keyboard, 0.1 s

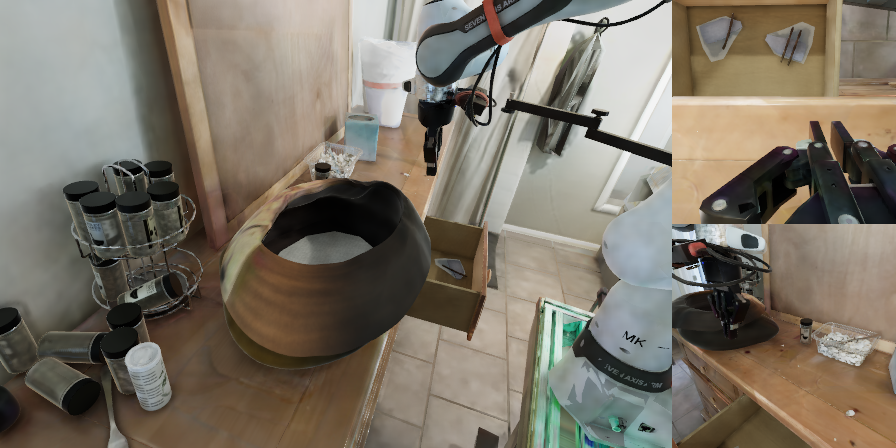R 250 351 828, 15 99 0, -33 5 -94, 12. Camera 789, 3 53 85, 100 -6 0

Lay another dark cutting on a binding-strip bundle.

> a18 r9 s18 q3
